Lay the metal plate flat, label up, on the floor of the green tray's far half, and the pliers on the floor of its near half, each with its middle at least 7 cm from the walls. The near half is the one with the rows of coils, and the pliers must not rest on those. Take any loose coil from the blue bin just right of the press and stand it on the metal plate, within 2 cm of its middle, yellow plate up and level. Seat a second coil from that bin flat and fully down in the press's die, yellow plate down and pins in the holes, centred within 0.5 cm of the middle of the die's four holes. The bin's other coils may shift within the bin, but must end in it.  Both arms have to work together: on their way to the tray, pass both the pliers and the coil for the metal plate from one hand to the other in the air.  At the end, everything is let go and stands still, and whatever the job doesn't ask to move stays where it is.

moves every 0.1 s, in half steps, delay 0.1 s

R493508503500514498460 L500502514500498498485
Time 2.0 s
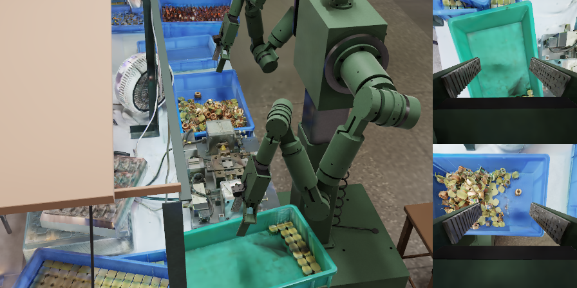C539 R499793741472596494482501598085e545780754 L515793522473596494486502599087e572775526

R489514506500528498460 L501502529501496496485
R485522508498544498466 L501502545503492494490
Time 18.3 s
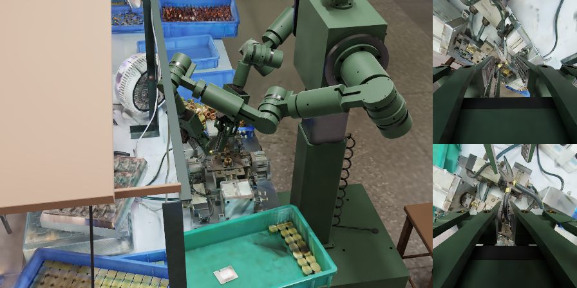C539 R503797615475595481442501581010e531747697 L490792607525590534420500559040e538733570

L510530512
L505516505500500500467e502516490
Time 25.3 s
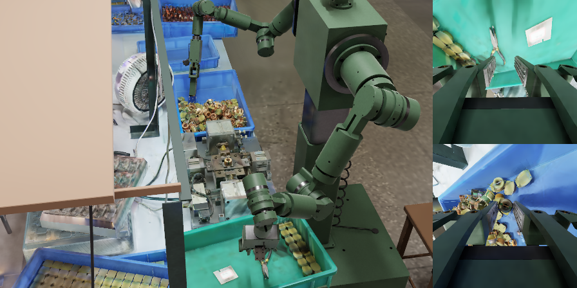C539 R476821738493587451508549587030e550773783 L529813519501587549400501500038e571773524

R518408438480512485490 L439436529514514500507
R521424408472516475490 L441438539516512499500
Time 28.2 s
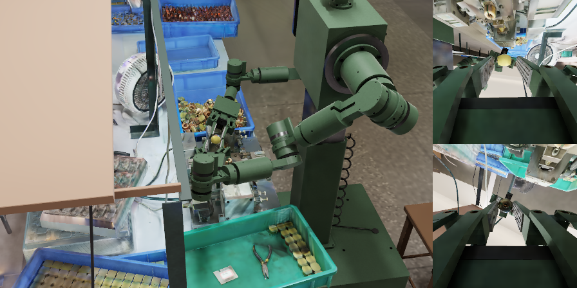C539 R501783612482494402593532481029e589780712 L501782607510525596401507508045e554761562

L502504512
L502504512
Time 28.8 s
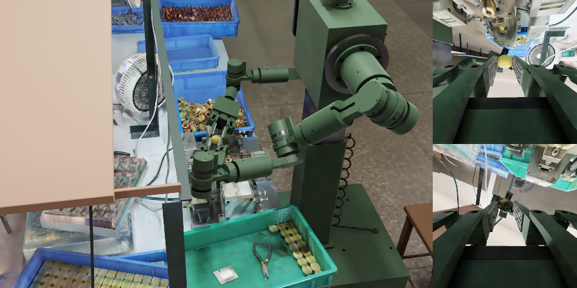C539 R501783612482494402593532481029e589780712 L501783610510525596401506509029e555761564

L500500500500500500494
L500500500500500500494
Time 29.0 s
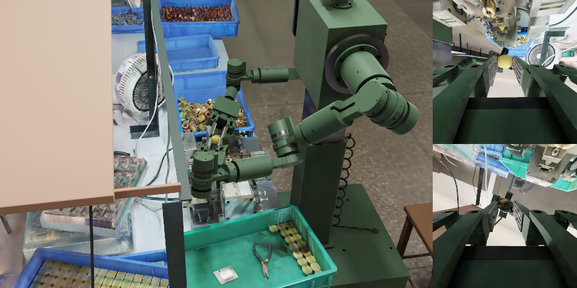C539 R501783612482494402593532481029e589780712 L501783610510525596401506509029e555761564

L500500500500500500504
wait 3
R500500500500500500519
R500500500500500500519
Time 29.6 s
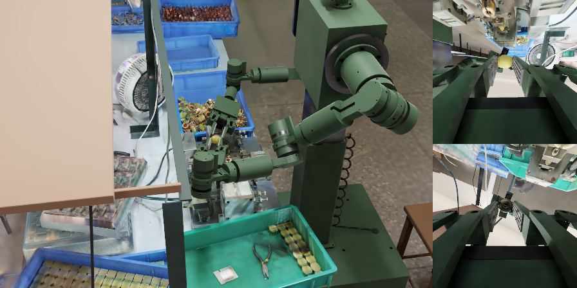C539 R501783612482494402593532481029e589780712 L501783610510525596401506509029e555761564

R500500500500500500516
R500500500500500500505
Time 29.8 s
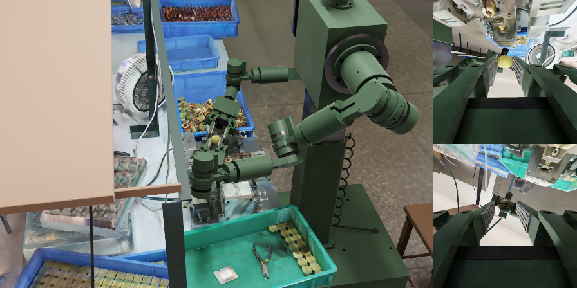C539 R501783612482494402593532481043e589780712 L501783610510525596401506509029e555761564

hold
hold
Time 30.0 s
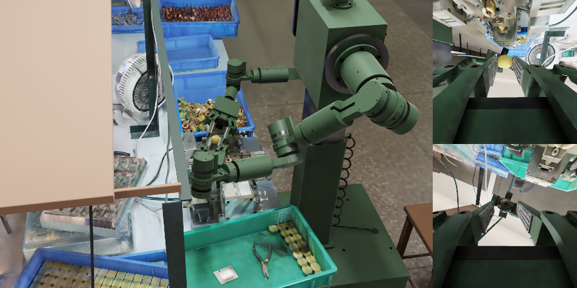C539 R501783612482494402593532481045e590780712 L501783610510525596401506509029e555761563

hold
R504502527 L500496476498500500500
R509504554 L498492451496502501500
R511508573 L500498439485504504500
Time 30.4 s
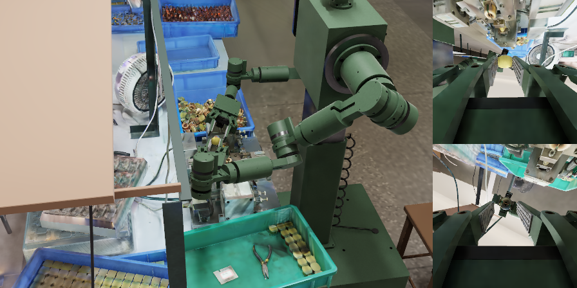C539 R502783616482494402593532481045e590781714 L501783606511526596401506509029e554761562

R511508581e516520561 L504506436475506506500
R510506575e514518563 L509512435466508509500
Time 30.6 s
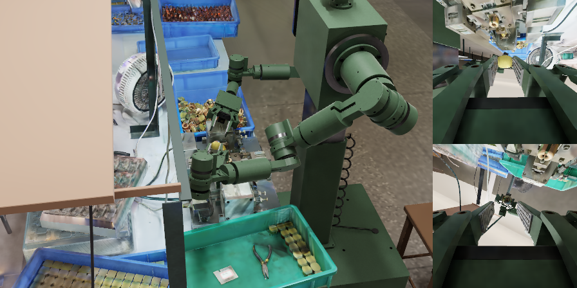C539 R503784624482493402593532481045e592782718 L501783599512533594401505511029e552760558

R512508565 L511518435462508510500
R506504535 L511518435462508510500
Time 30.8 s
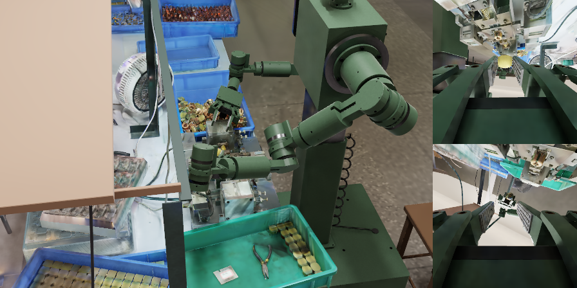C539 R504784632482494402593532481045e594784724 L503785592514546588401503514029e551759555

R500502510 L511518435462510510500
L511520431460510512500
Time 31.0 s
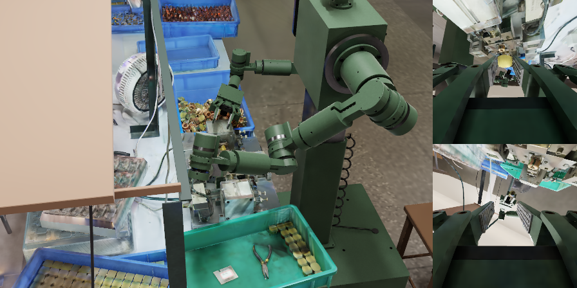C539 R505785634482494402593532481045e594784726 L504787585515559580401502517029e550758553

L512520427460510512500
L512520423462512512500
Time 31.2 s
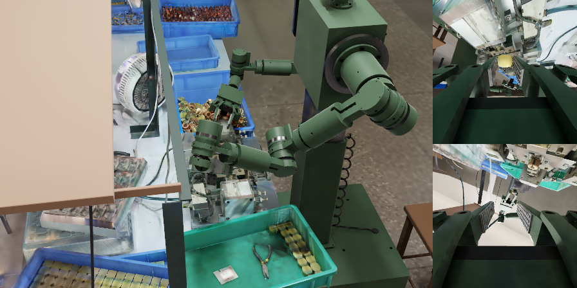C539 R505785634482494402593532481045e594784726 L505789577515571569402500520029e550758551

L513522417462512512500
L513524407462512512500
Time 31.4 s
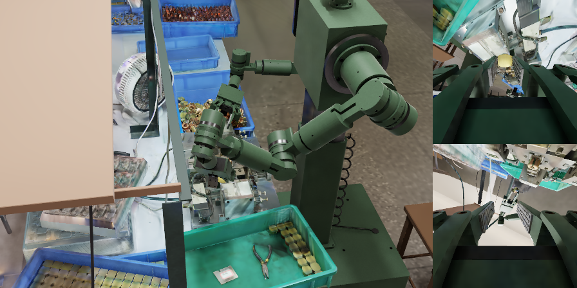C539 R505785634482494402593532481045e594784726 L507791569514581557403499525029e550759548

L514524399462512512500
Re498502512 L514526389464514512500e522518429
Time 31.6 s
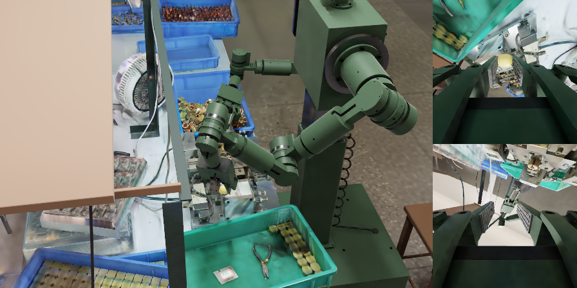C539 R505785634482494402593532481045e594784726 L508794558512589544404499530029e551760543

Re498502512 L513528383466514513500e529518420
L515536381466512511500
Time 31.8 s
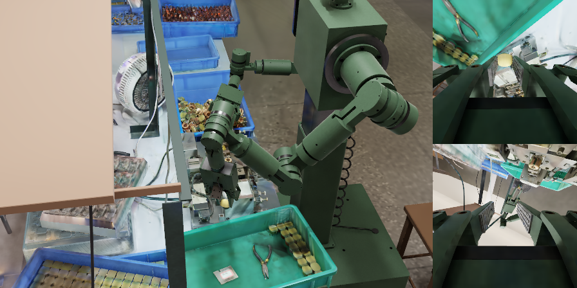C539 R505785635482494402593532481045e594785727 L509797546510594532406498535029e553762536

L514544387466512511500
L509566404470510511500
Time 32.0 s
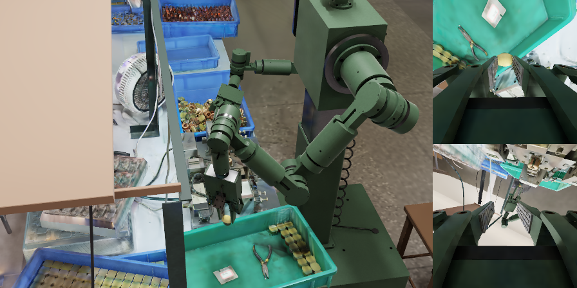C539 R505785635482494402593532481045e594785727 L510801533507598519408499539029e558765528

L506584422474508510500
L508580451481504505500
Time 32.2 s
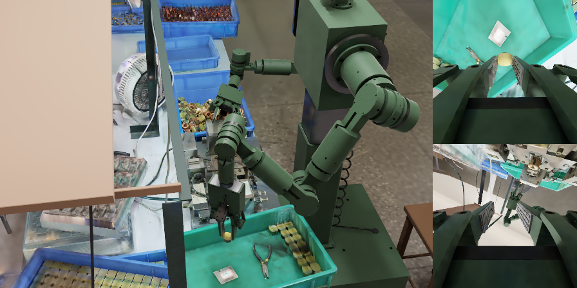C539 R505785635482494402593532481045e594785727 L510808524502600508410499543029e564769523

L506568473488502502500
L504536488
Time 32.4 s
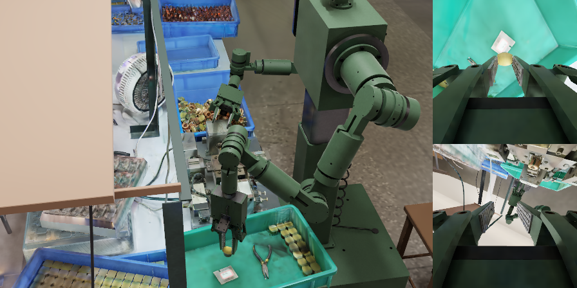C539 R505785635482494402593532481045e594785727 L511816519500600502410500544029e570772520

L505510497
hold
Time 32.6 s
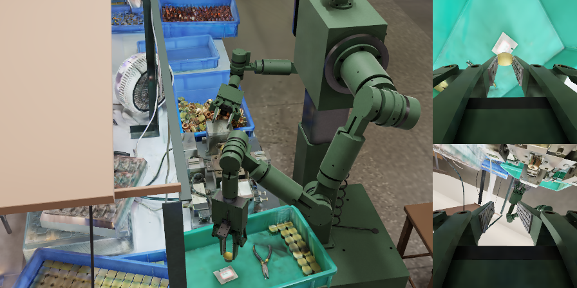C539 R505785635482494402593532481045e594785727 L511819519501600500410500544029e572773520

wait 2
L494516487
L488532474
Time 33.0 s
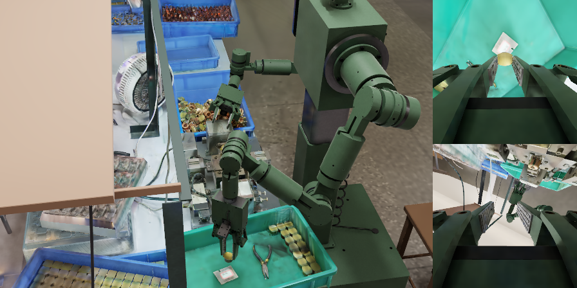C539 R505785635482494402593532481045e594785727 L511820518500600500410500544029e572773519

L492538476
L496536485
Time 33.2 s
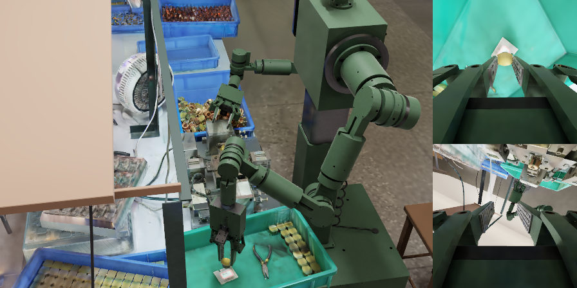C539 R505785635482494402593532481045e594785727 L510824515500600500410500544029e573773518

L499526494
L500516498
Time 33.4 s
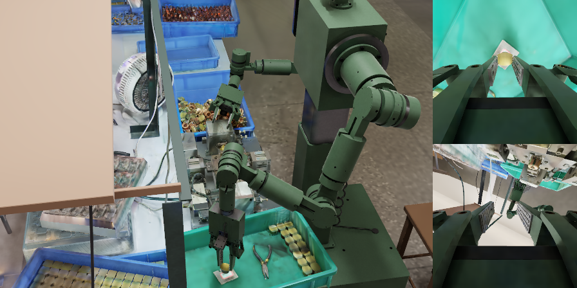C539 R505785635482494402593532481045e594785727 L509827514500600500410500544029e574774518

L500512500
L502512500
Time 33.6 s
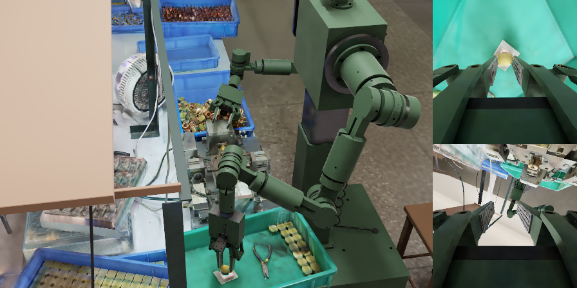C539 R505785635482494402593532481045e594785727 L509828514500600500410500544029e575774518

L502508500
hold
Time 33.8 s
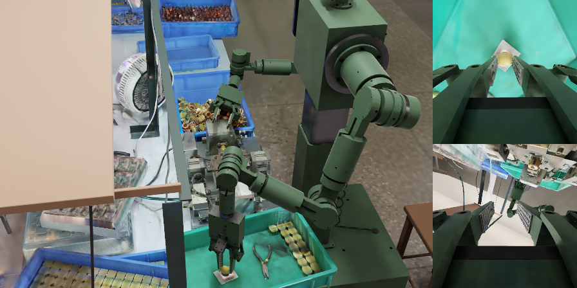C539 R505785635482494402593532481045e594785727 L509830514500600500410500544029e575774518

L500500500500500500520
L500500500500500500520
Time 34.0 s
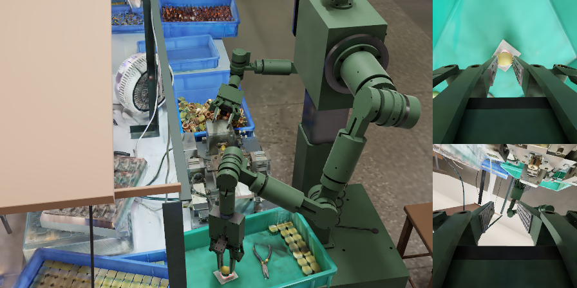C539 R505785635482494402593532481045e594785727 L509830514500600500410500544030e576774518

L500500500500500500516
hold
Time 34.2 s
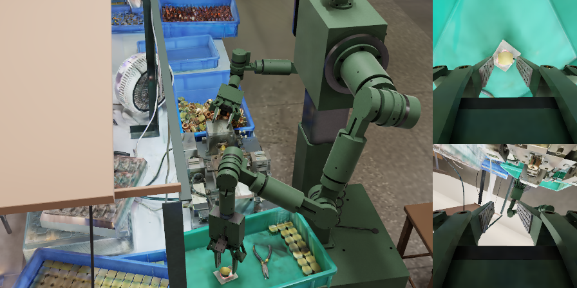C539 R505785635482494402593532481045e594785727 L509830514500600500410500544046e576774518

hold
hold
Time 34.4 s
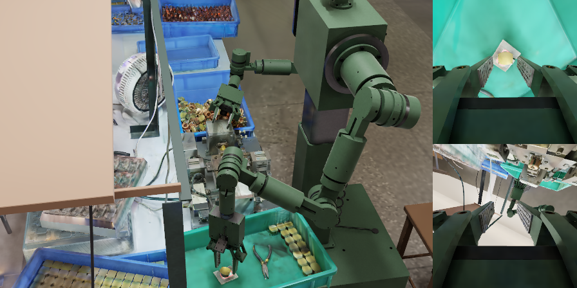C539 R505785635482494402593532481045e594785727 L509830514500600500410500544047e575774518

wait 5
L500474500
L500450500
L496424499
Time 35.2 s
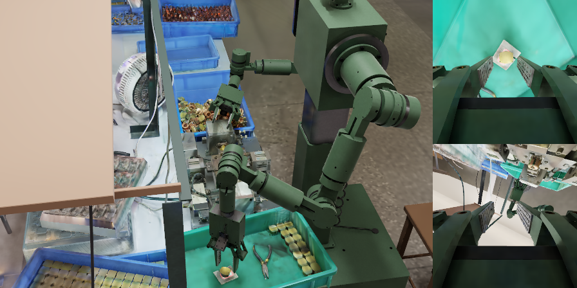C539 R505785635482494402593532481045e594785727 L510826514501600500410501544047e574773517

L498404500
L496410501
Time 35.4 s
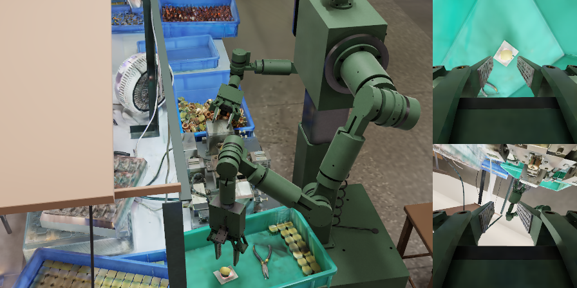C539 R505785635482494402593532481045e594785727 L510817514501600500410501544047e570771517

L494422501
L496458499
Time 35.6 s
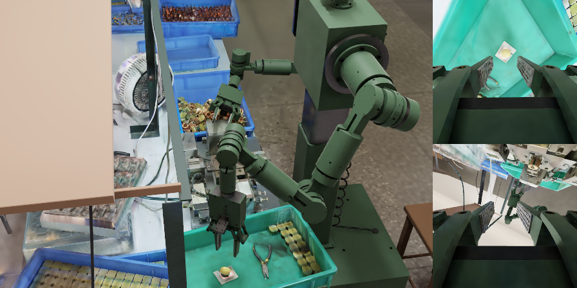C539 R505785635482494402593532481045e594785727 L510808514501600500410501544047e566768517

L496488499
hold
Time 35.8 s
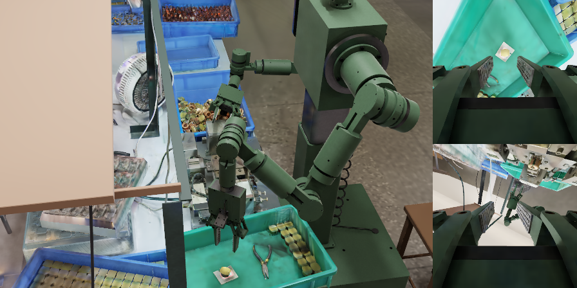C539 R505785635482494402593532481045e594785727 L509805514500600500410500544047e564766517

hold
hold
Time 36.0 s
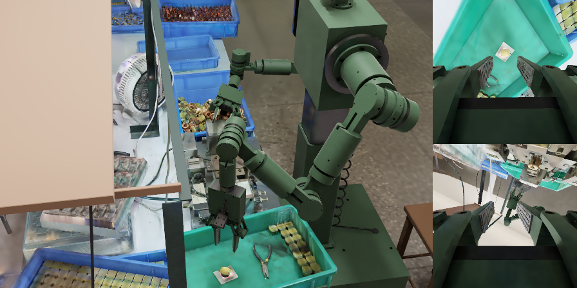C539 R505785635482494402593532481045e594785727 L509805514500600500410500544047e564766517

hold
hold
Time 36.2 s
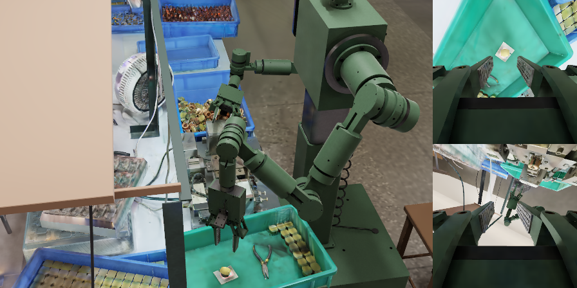C539 R505785635482494402593532481045e594785727 L509805514500600500410500544047e564766517

hold
hold
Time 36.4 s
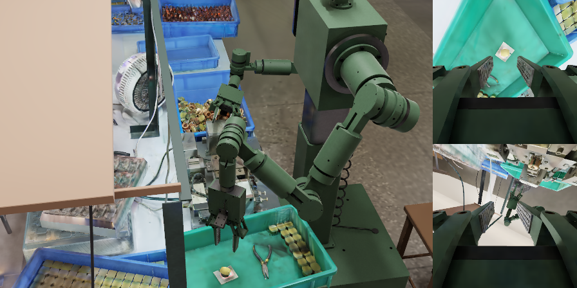C539 R505785635482494402593532481045e594785727 L509805514500600500410500544047e564766517

hold
hold
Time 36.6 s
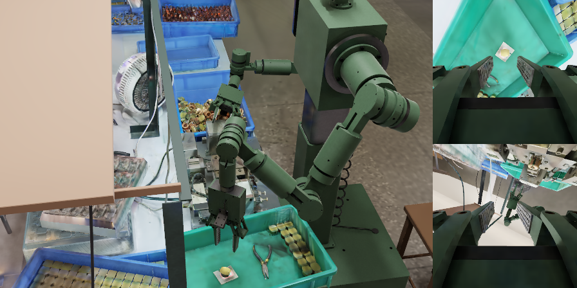C539 R505785635482494402593532481045e594785727 L509805514500600500410500544047e564766517

hold
hold
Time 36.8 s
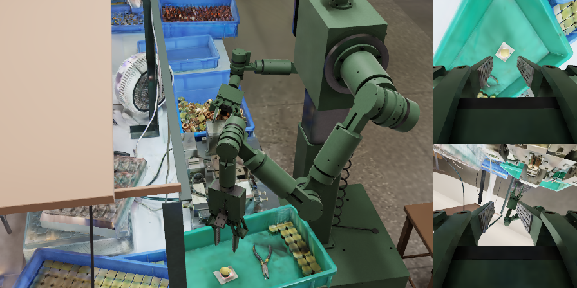C539 R505785635482494402593532481045e594785727 L509805514500600500410500544047e564766517

hold
hold
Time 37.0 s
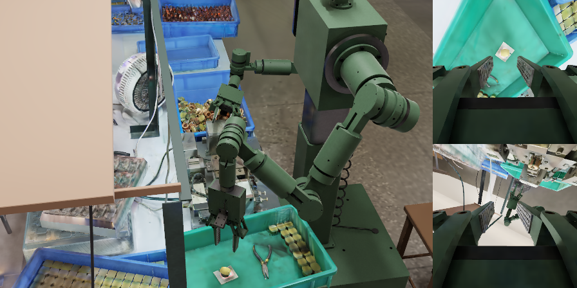C539 R505785635482494402593532481045e594785727 L509805514500600500410500544047e564766517

done
